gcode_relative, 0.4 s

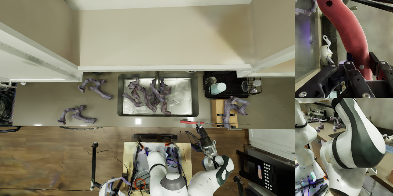R 339 -270 157, 90 43 3, -1 -4 100, 31. Camera 420 54 1150, 9 6 -99, 5 -100 -6

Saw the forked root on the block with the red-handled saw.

G91 G1 X1.9 Y43.8 Z-1.2 A0.1 B-0.1 C0.1 S0.0
